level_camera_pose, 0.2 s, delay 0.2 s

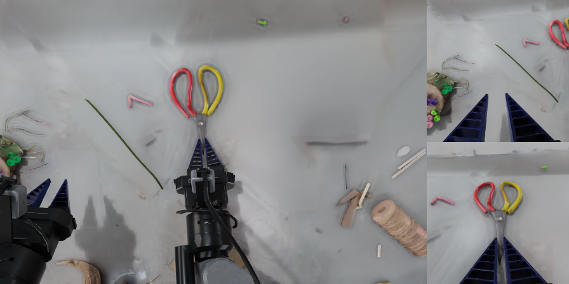R -5 754 -82, -9 48 87, 99 0 10, 12. L -270 621 -141, 4 82 57, 100 0 -7, 29. Camera 762, 2 99 -11, 100 -2 0
R499689230491548587599500510012 L433655215504582557600500493029

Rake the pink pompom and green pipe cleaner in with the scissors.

R505676235492552585600500510000 L433655215504582557600500493030
